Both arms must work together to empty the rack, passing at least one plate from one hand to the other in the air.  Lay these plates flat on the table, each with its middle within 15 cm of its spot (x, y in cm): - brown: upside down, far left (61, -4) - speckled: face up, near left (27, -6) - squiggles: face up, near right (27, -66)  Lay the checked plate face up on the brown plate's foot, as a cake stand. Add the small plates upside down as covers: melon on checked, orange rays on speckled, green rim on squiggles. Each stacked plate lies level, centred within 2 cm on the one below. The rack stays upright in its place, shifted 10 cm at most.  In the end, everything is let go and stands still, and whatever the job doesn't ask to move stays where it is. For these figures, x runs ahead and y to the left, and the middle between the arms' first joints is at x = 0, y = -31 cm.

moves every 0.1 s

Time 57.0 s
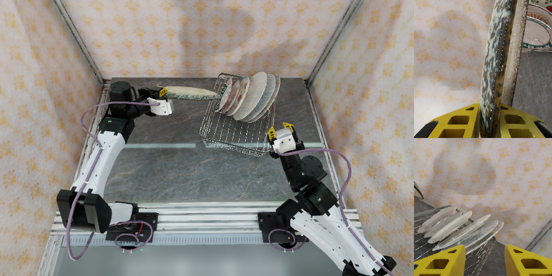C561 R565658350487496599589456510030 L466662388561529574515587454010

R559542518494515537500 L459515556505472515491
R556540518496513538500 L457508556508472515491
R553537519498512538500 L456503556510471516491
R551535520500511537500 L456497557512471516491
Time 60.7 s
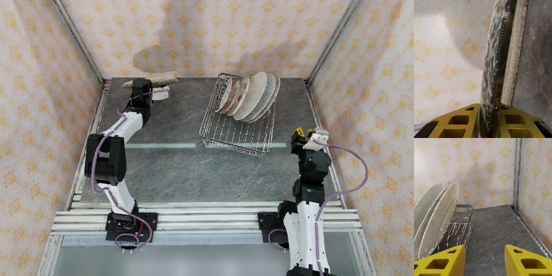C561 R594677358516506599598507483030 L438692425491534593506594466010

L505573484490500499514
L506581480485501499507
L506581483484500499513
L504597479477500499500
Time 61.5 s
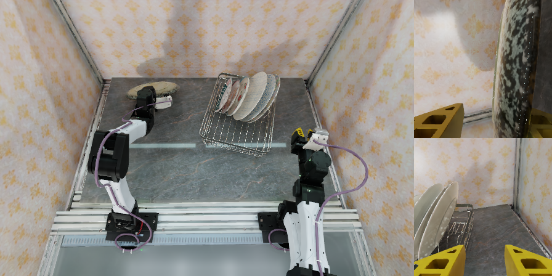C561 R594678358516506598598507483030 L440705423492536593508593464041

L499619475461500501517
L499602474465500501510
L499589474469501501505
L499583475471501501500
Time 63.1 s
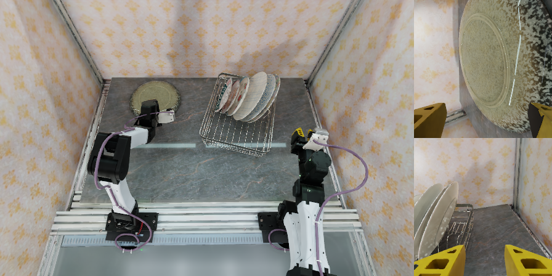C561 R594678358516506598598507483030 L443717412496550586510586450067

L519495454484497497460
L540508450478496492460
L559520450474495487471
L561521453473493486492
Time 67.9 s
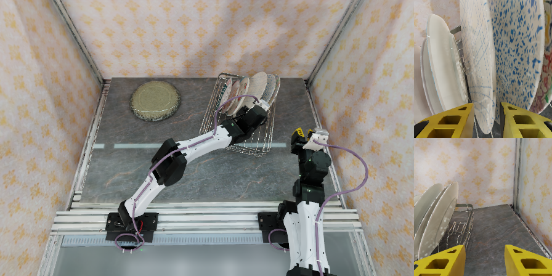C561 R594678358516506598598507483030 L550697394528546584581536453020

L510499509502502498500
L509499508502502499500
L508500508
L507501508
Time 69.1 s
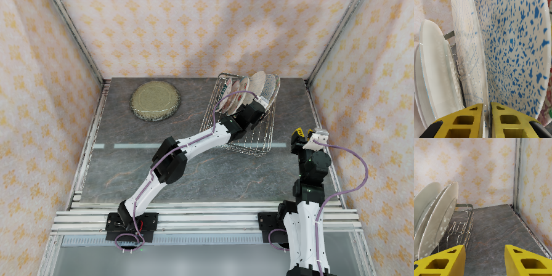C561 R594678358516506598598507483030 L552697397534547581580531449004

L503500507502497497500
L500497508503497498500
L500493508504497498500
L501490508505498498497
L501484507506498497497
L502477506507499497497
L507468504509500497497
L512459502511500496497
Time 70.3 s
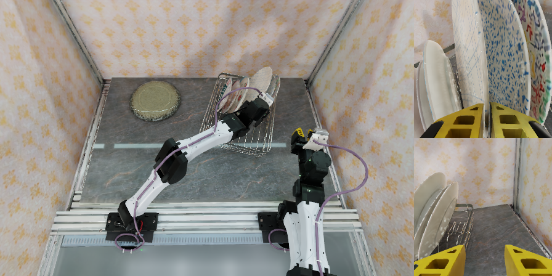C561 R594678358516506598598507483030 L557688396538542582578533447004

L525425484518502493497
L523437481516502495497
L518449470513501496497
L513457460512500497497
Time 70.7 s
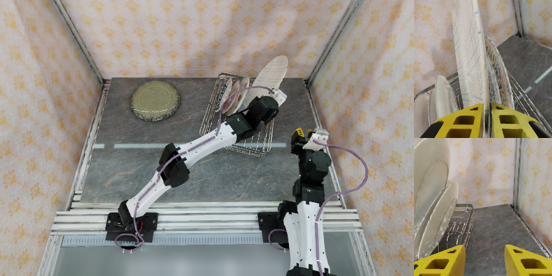C561 R594678358516506598598507483030 L564676389543533584576536447004

L507465468510499497497
L501459480509498494497
L498445491510499489497
L499444492509500488497
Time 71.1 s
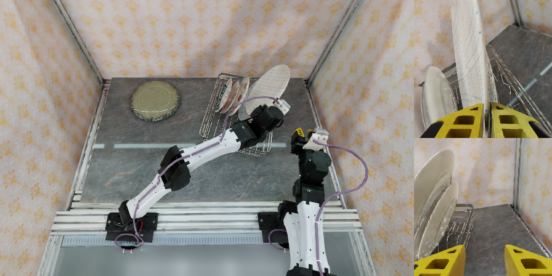C561 R594678358516506598598507483030 L565680385540536585574542447004

L499444492509500488497
L499444492509500488497
L499446493509500488497
L499454496508499489497
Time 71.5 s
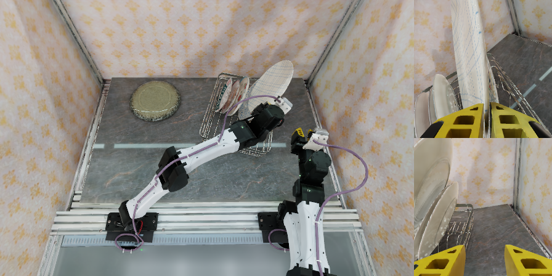C561 R594678358516506598598507483030 L565672382543530585575540448004

L499470500506498491497
L500489504503498495497
L501504505
L502510503
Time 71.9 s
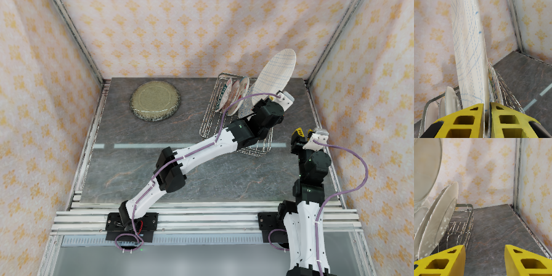C561 R594678358516506598598507483030 L565663382544523587579537451004

L502511503
L502511503
L502511503
L503511502
L503511501
L503510501
L503510501
L503510501
L502503486
L502495470
L498487454
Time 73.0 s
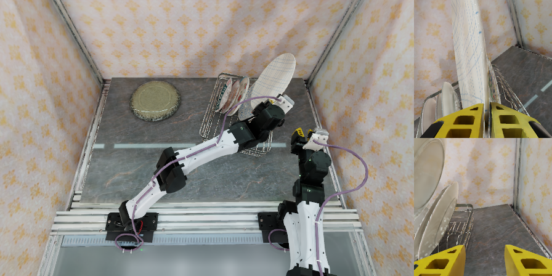C561 R594678358516506598598507483030 L566669380543526587577540450004

L494472439
L486458432500499496497
L479443433501498493497
L452447459504493499497
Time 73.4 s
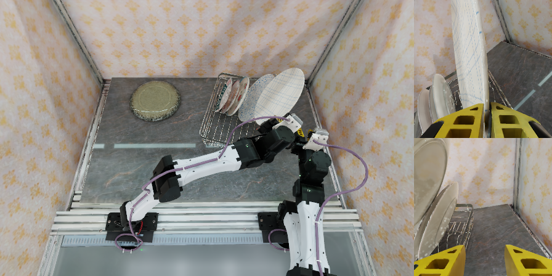C561 R594678358516506598598507483030 L567666360545526585575541448004

L424461487508487508497
L405481518507481515497
L399489538507478517497
L406498545504480516497
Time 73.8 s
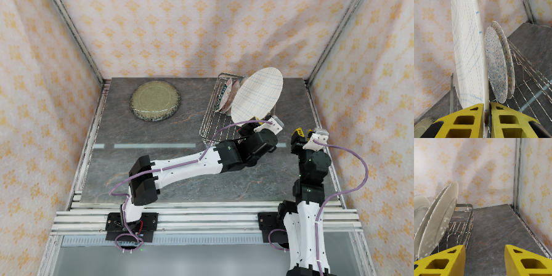C561 R594678358516506598598507483030 L545666362529529591573555459004

L412507542501483517497
L420514539498486516497
L424518538496488517497
R478506516491504509490 L426521537494490517497
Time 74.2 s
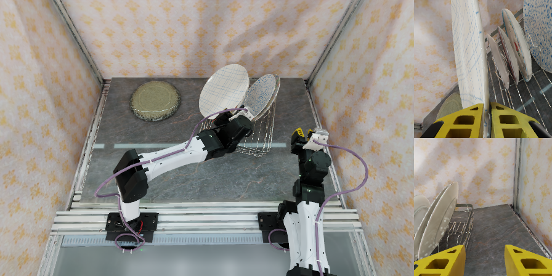C561 R593678359516507598598507483028 L521676378508535593568566469004

R456512532483508518490 L428524536493491517497
R440516545475513526494 L430525534492493518497
R453517545472524528500 L433525533491494518497
R464518542472531528500 L434522533492494518497
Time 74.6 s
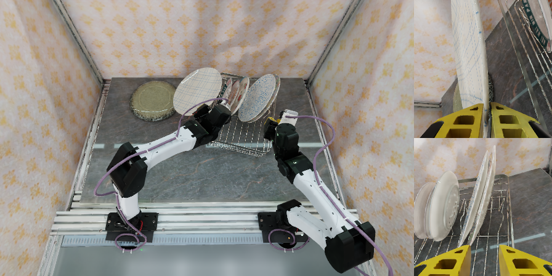C561 R567683375509537592595523481021 L498689392489544589558576470004

R462520539472531528500 L434522535493494518497
R479514521481524521500 L434526535493494519497
R497513504488518512500 L434531536492494520497
R512512490493513505500 L435536537492493521497
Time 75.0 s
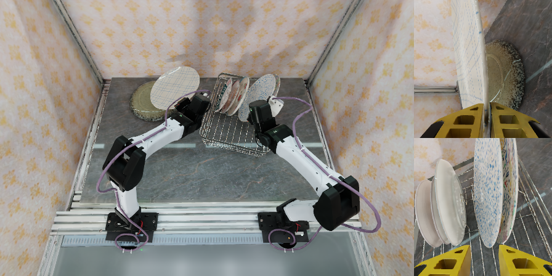C561 R557687384515556582584536460021 L476697404473546584548583470004

R512506492496509501500 L436539538491493522497
R510502496498506500500 L437540538491494522497
R508500498498505499500 L437537540491494521497
R506498499499504499500 L458521527494496515497
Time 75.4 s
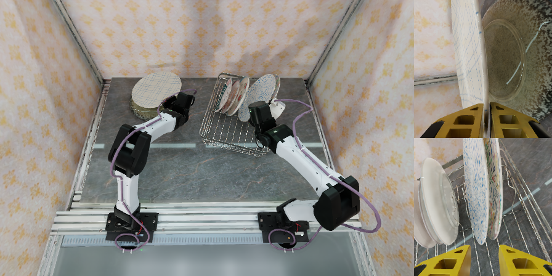C561 R559688382519558579582536455021 L455713416456548576533587464004

R504497500 L479505515498498509497
R502499501 L497487508502500504497
R501502501 L506479506505501502497
L505481504504500501497
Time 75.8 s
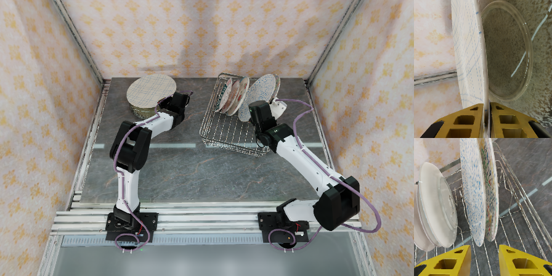C561 R560687382521558579581535453021 L451716419454548575529588462004

L504483503503500501497
R499501501 L502484502
L500487501
L497492499
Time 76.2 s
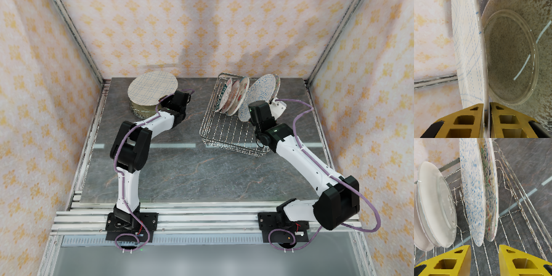C561 R560688382521558579581535453021 L452714420454546576528589463004

L497494498
L497496498
L498496498
L499497498
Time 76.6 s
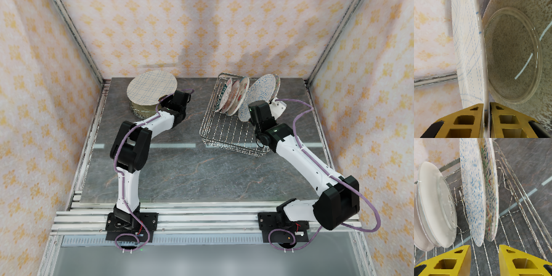C561 R560688382521558579581535453021 L452713420453545576528589464004

L499497498
L499497498
L499497499
L500497499
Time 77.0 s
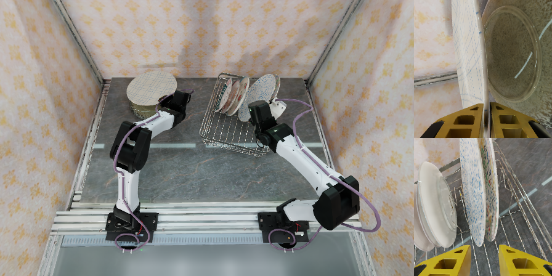C561 R560688382521558579581535453021 L452713419453546576528589464004

L500497500
hold
hold
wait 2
R502506510 L502518501
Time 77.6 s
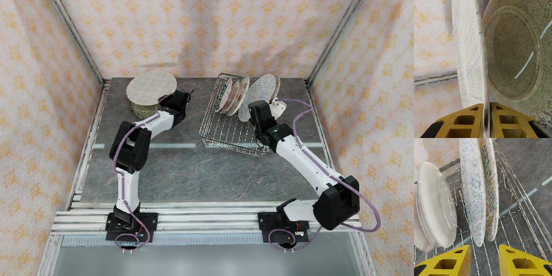C561 R560688382521558579581535453021 L452713419453546576528589464004

R504512519 L503536501
R506517527 L503542501
R505517530501500501500 L503549500
R502513527503499502500 L502558497494500500497
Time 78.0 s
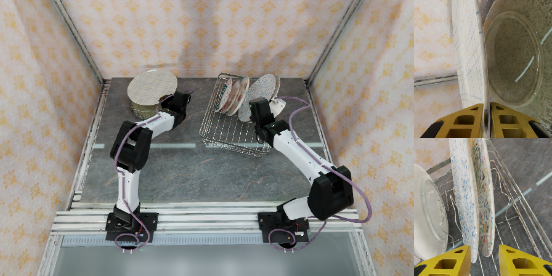C561 R563694389524560576580532449021 L452714420454544577529590467004

R500509524503498502500 L502561495491501499497
R498504519504497502500 L502558494489501497514
R498501515503497502500 L503556494488501496506
R497502514503498502500 L503551494489502496500
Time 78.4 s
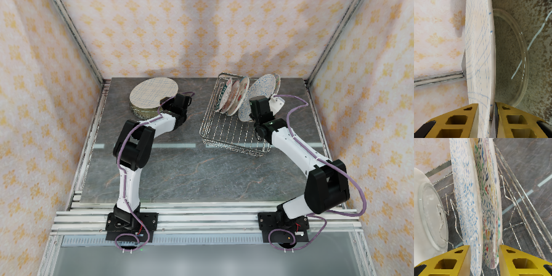C561 R563695393524558578580533451021 L452719420453545576530589465010

R498504513502498502500 L503550494488502497500
R497506512 L502548494488503497500
R499505509 L503548494488503498500
R497503510499500498500 L504546491488503498513
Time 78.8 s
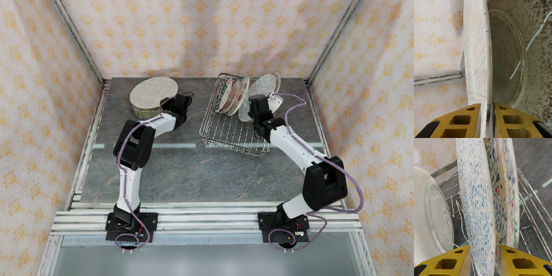C561 R562696396522558579581535452020 L453720420454546576531588465011

R494502512498500495500 L506543489488503498513
R492501512497500492500 L508539485489503498507
R492500508497500490500 L510535481491502498500
R495501502497499492491 L515534476491503499500
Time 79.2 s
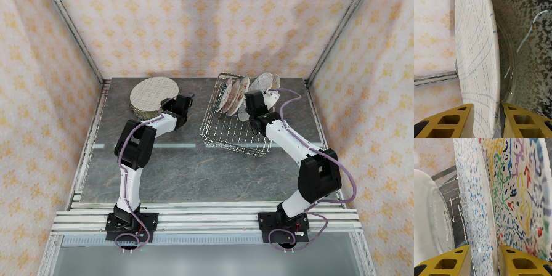C561 R560696400526558578582529451019 L454722419455548575532587463021

R498502498498499495491 L517533471491503499500
R501503496499499497483 L513515468491502500500
R502503496499499498487 L508493468491500501500
R502502497 L504469463490503494509
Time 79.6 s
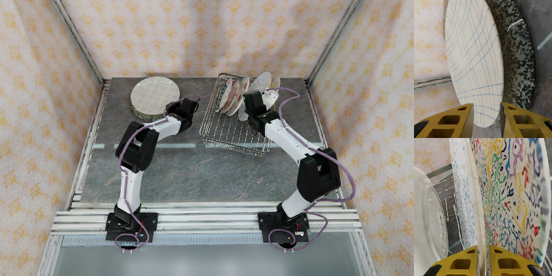C561 R561696399528558576583525450004 L460721414458551575532586459022

R499499499 L502455459488506487509
R500495498 L508452455486510481505
R500490498 L516461452482513479500
R501483498 L522470451479516479500
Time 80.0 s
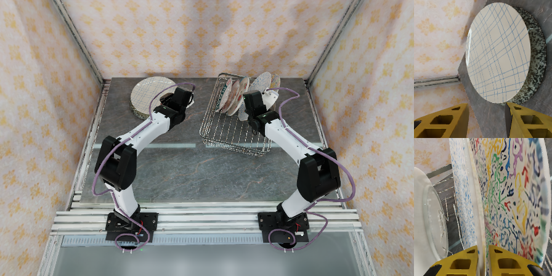C561 R561696399528558576583524450004 L462695404472557577543579457029

R501476497 L525477449477517479500
R506466496 L526477447476518479500
R512457495 L527474446476518478500
R518448494504500501497 L521491457479514484500
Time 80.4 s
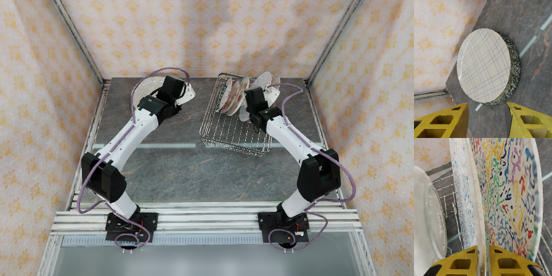C561 R562693398528562573584521450004 L468676394496566575551566444029

R522438492506500502497 L515511468482510490500
R523431489507500502497 L509529477483507496500
R523428486508500502497 L508532485485505498500
R520431479507500502497 L507529488487504498500
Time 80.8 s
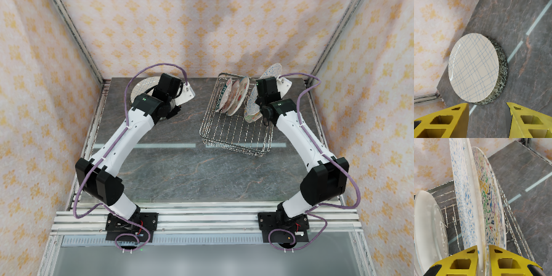C561 R569678397529561574584521449004 L469675389502571571551560438029

R517436473506499502497 L507526490489503498500
R508445459505499502497 L506524493490503499500
R502452448505499502497 L504521495492502500500
R500465458505499502497 L503518498494501500500
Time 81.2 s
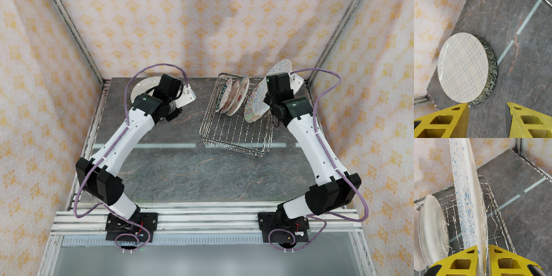C561 R571666387527561574585521451004 L470678387506575566550555433029

R500473473505500502497 L502515499496501501500
R503480489506503502497 L501508500
R504483495506503502497
R503482497508503502497 L499498502
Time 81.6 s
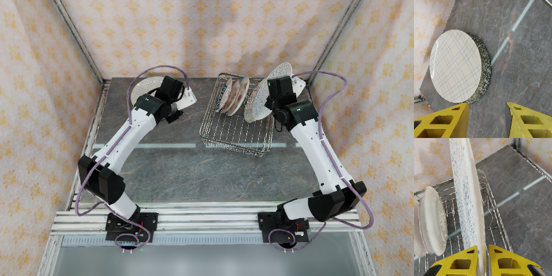C561 R571665382527563573585520452004 L471681386506577563550553431029

R502480499508503502497 L499498502
R502481499508503502497 L499498502
R502482499508502502497 L500498501
R502486499506501502497 L500498501
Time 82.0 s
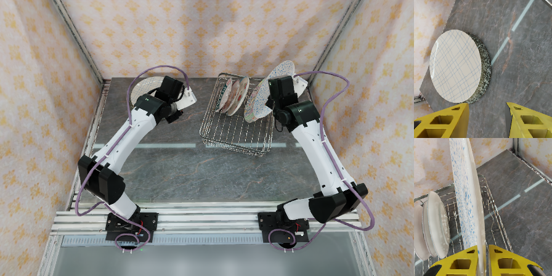C561 R572662381528560575584523451004 L471681386506577563550553431029

R501491501505501501497 L500498501
R499496504 L500498501
R498500505 L500498501
R498502503 L500498501
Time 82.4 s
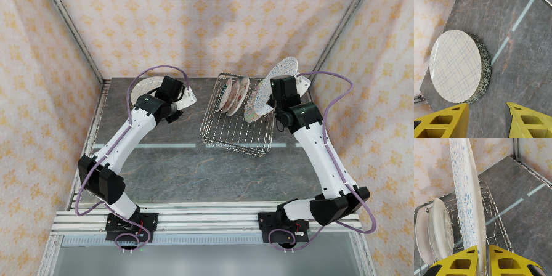C561 R572659381528557577583525451004 L471681386506577563550553431029

R498503502
R499504502
R499505501
R499505501
R499505501
R499505501
R499505501
R497487480504500503497
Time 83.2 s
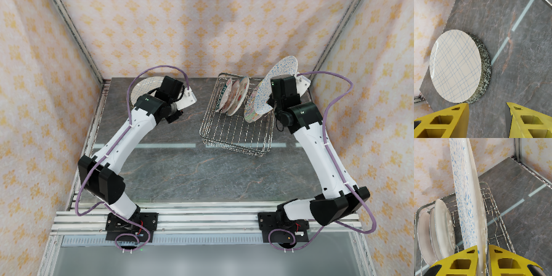C561 R572659382528557578583526451004 L471681386506577563550553431029

R496470460510501506497
R485463440513500511497
R480463426515500514497
R468489432509497516497
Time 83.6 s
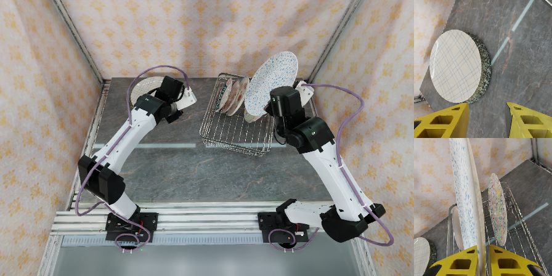C561 R561645366514545588581545464004 L471681386506577563550553431029

R458517445501495515497
R451544464493493512497
R446556475490492511497
R446558483490491511497
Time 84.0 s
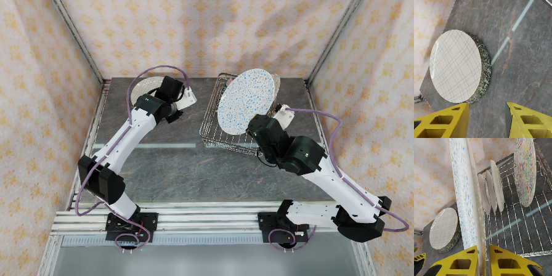C561 R542655352495549587579556474004 L471681386506577563550553431029

R443555488491490514497
R437551493491488517497
R430551494490486518497
R426550494489484519497
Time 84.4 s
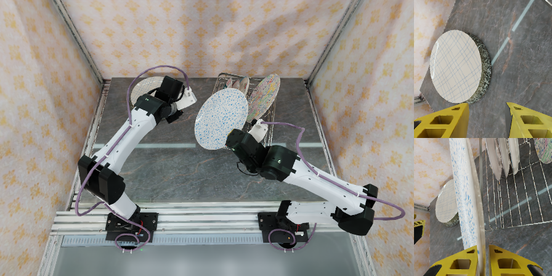C561 R524673349479555581575563477004 L471681386506577563550553431029

R424550493489482520497
R423550491489481521497
R422548490489481523497
R420546489489481524497
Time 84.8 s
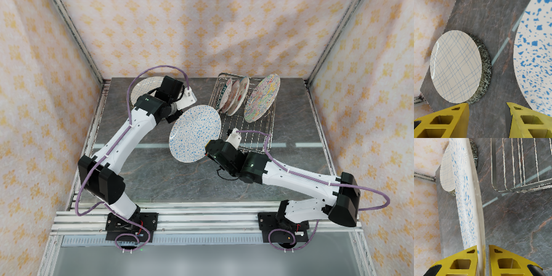C561 R504691347459559569568571480004 L471681386506577563550553431029

R420544488489481526497
R421543488489481527497
R421542487489482528497
R423542487489483529497
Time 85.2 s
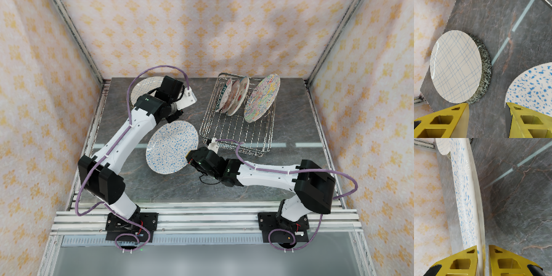C561 R483711345440558555557579479004 L471681386506577563550553431029

R425542486489485529497
R447521488492488524497
R467500491496491519497
R481481494499494515497
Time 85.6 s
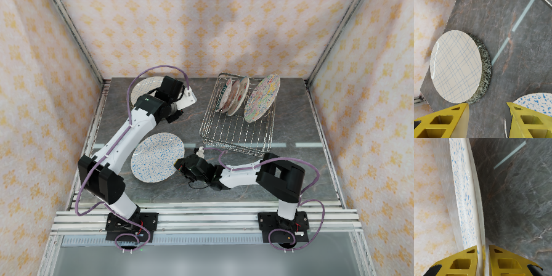C561 R470724343428552546547585476004 L471681386506577563550553431029

R486478497501495512497
R491486496500495508497
R493491495499495505497
R495493495499496504497
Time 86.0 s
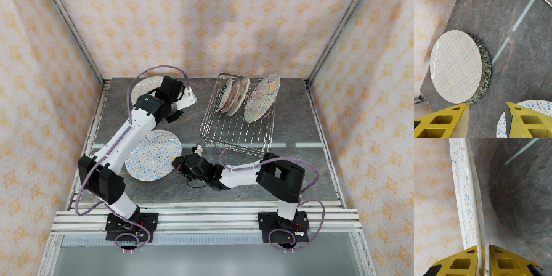C561 R467720343424547545541588478004 L471681386506577563550553431029

R498496497499497502497
R500497499
hold
hold
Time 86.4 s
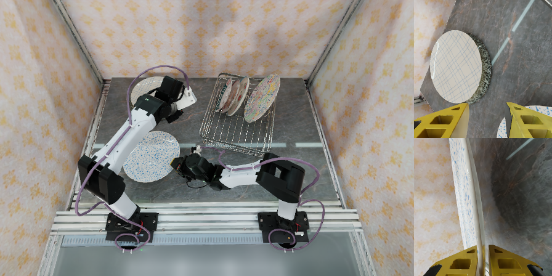C561 R466720342422546542540589478004 L471681386506577563550553431029

hold
hold
R501499501
R501499501
R501499501
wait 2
R499516502
R497533503
R497539503
